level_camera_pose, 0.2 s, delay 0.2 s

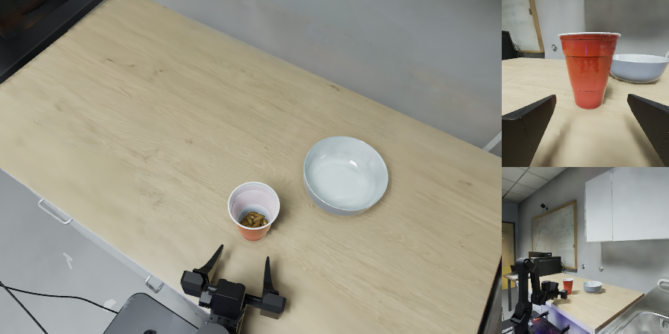R -13 703 200, 25 8 96, 97 0 -25, 86. Camera 756, 0 87 49, 100 0 0
R497676300525508596597500475086

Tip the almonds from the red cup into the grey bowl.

R499677311525504597597500475086
